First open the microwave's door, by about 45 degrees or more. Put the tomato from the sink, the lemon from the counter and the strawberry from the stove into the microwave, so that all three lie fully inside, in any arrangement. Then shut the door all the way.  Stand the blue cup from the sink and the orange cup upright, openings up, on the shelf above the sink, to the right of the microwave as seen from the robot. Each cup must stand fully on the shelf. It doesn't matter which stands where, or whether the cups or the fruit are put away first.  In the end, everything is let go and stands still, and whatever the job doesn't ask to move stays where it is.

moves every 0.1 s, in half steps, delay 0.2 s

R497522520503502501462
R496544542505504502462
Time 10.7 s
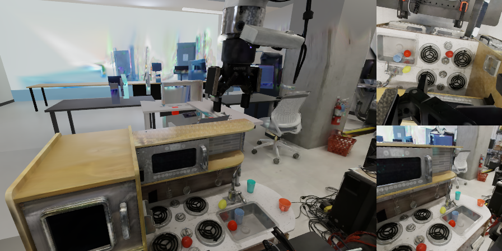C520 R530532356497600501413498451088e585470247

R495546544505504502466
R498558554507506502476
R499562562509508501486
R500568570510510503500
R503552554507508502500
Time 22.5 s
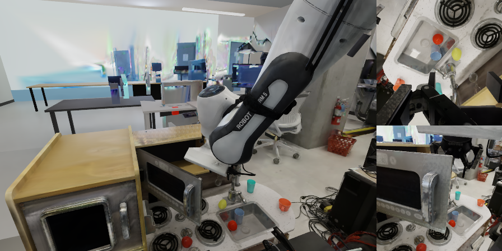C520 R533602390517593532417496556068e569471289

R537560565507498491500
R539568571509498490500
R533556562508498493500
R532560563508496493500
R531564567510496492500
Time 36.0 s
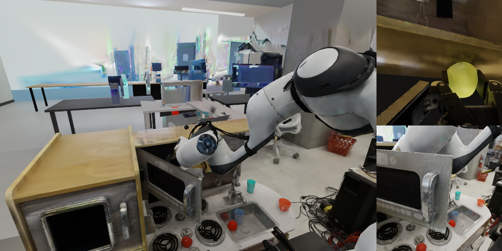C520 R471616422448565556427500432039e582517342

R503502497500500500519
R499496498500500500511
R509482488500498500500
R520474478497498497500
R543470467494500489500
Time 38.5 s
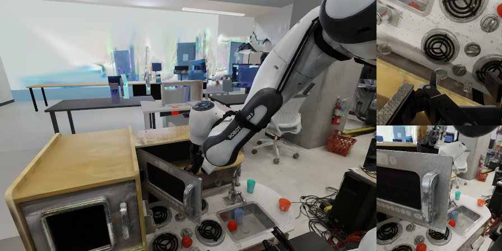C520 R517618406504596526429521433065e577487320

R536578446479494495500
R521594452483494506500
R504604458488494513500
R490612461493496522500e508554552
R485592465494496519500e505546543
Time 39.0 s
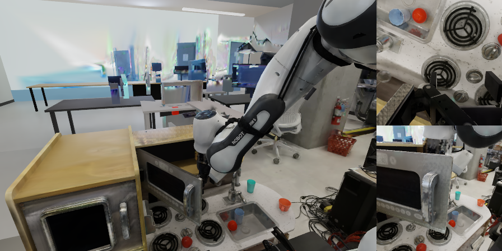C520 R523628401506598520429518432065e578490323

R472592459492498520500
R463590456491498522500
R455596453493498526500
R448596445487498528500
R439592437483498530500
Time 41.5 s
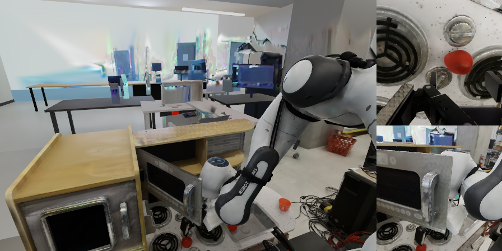C520 R505664383475597504426484435065e580517342

R486512490497494503500
R489508493497494503500
R492504496
R494500500
R498496501
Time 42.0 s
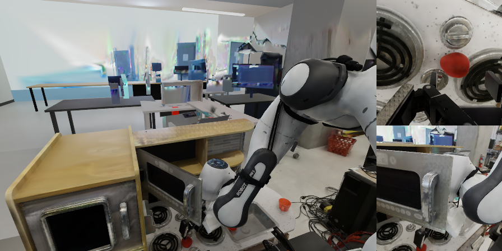C520 R504666382474596502428482433065e580519342

R502494499
R504496499
R506498498
R505500496
R504500494
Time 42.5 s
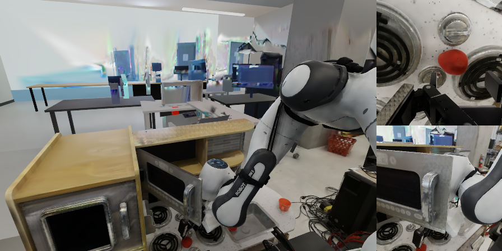C520 R503666383472596503428481433065e580519343

R504500492
R502500495
R502500495
R503498497
hold
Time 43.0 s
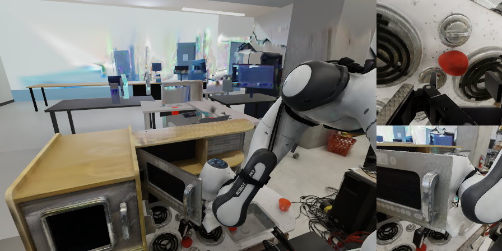C520 R503666382473596502428481433065e581520343

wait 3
R499516503503500497500
R498534505
R493548505505498496500
R486556507506498498500
R480556514506500500500
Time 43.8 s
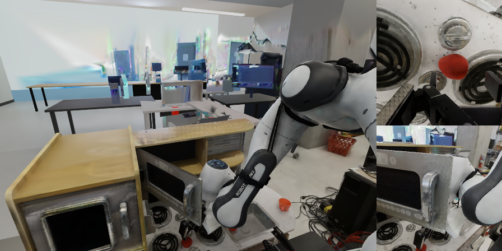C520 R504669381475597501429483432065e579521343

R476554517506502500500
R479548518507502502500
R481542518505502502500
R483532517505504502500
R487522517505504502500
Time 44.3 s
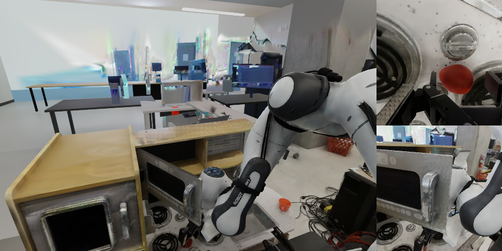C520 R503676381476597502430484431065e575525344

R489516517505504502500
R488512515
R488512515
R490512512
R491512510
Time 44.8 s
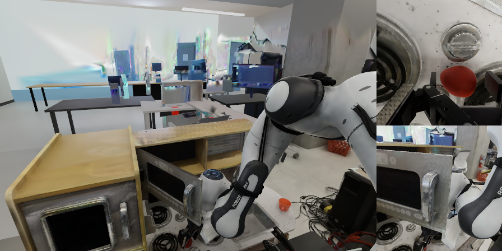C520 R502677381476597503429484431065e573527345

R493510505
R495506504500500500460
R499502503500500500460
R501498502500500500460
R502496499500500500460
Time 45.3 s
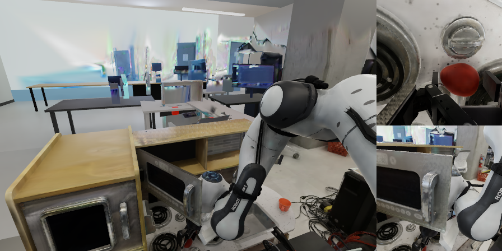C520 R501678383475597504429485432047e571528345

R503496497500500500460
R503496497500500500460
R506476500500500500460
R507458502
R516420515504506505490
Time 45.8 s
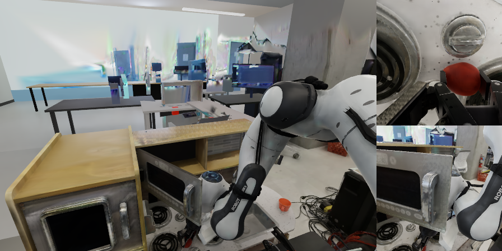C520 R501678383475597505429485431043e572527345

R529388526507510506490
R543360537512516509490
R552344543516520509490e524370444
R549334542516524509490
R543332537517524506490
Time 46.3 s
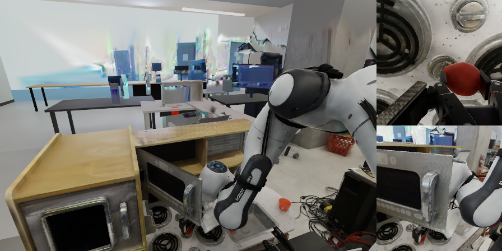C520 R503660393469594514424485437043e575516341

R534332534517526505490e483364413
R529332534518528502490e472370406
R526336537517532500490
R525336540518534498490
R523352545519532495490
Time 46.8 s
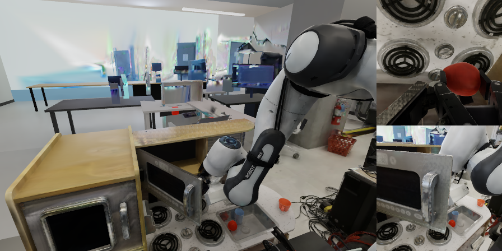C520 R507635404467590529416487447043e574500331

R521370546519530493490
R500402540519524493490
R480428537517518494490
R452458537516510496490
R430476543516504498490
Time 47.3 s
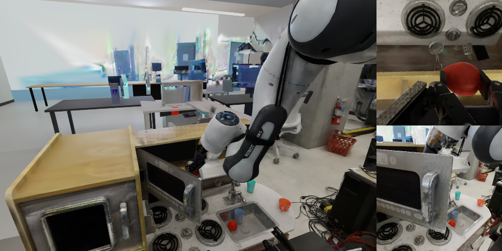C520 R506611415475585547408495460043e563488318

R438492540515500499490
R440510541513498500490
R447522541510498498490
R453528541508496499490
R461530538506496500490
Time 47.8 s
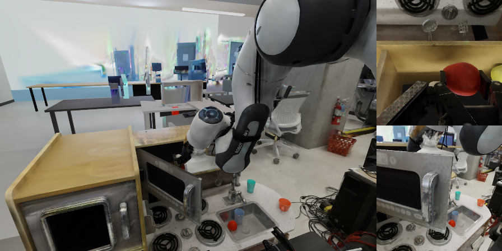C520 R496608420476581554408498461043e551489315

R472530534
R479528531
R484526527
R489518523e475524507
R490518519e477522506
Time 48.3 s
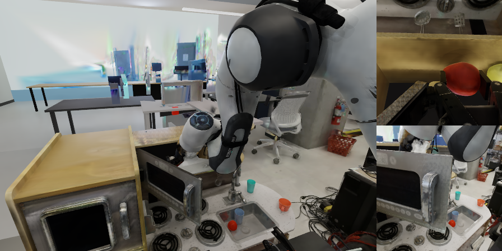C520 R490612424475580555408500460043e543495317

R492522514502498499490e477522506
R495530504e477522506
R501528502
R505520507
R503512509
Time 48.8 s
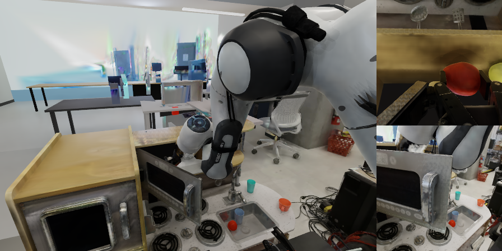C520 R488615426475579556408499460043e540498318

R501508508
R501508508
R502508506
R502508506
R502508506
R499506504
R499502503
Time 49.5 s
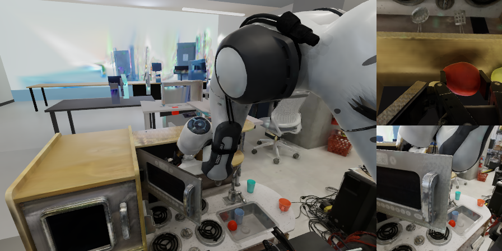C520 R489616427475579556408499460043e539499319

hold
hold
hold
hold
hold
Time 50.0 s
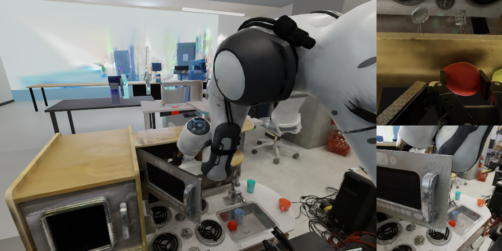C520 R488616427475579556408499460043e539499319

hold
R502500499500500500517
R502500499500500500517
R501500497500500500517
R501500497500500500510
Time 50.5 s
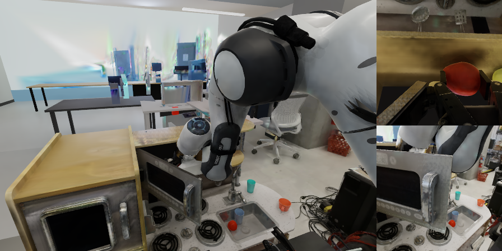C520 R488616428475579556409500460050e539499319

R509492488
R516482479
R531478467495504504500
R544472458491508505500
R568474447487512511500
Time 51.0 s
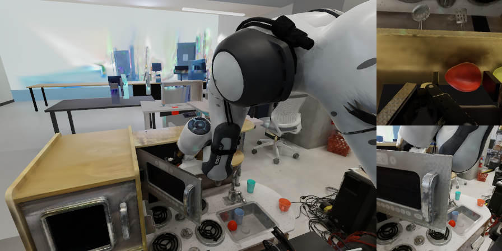C520 R490615427474578556409500459060e540497318

R586478443482516515500
R578482446482514515500e589446493
R581492447481516518500
R581498447479516518500
R586506445479516518500
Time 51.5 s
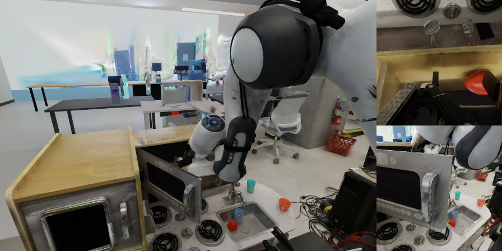C520 R503614421473581552406490468060e550493319

R566500454482514515500
R565508463483516513510e587480504
R562516467483520511510
R571528468480522509507
R558522472485518505500
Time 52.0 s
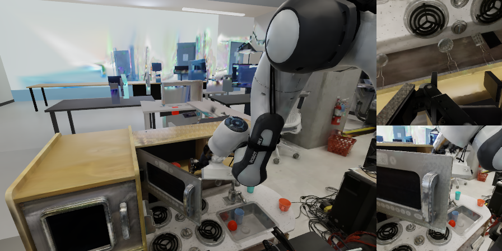C520 R517619416471584546405478479070e564491322

R557532481484518502500
R555546486484520497500e543510514
R555560488482522496500e542518521
R543548495487520498500
R539554503486520497500
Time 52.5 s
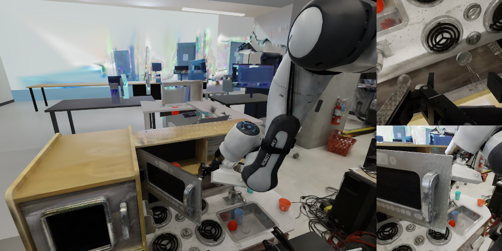C520 R529628413475588540403476492070e572493325

R539560509485524495500
R544570516485528493500
R531556516488522496500
R534560517488524496500
R538564518487526494500
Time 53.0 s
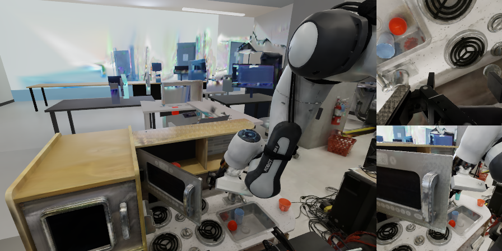C520 R536638412482592535402480504070e575497329

R545572518485528493500
R533556515488522496500
R533560515488522496500
R538564516488524496500e511544530
R544574516485526495500
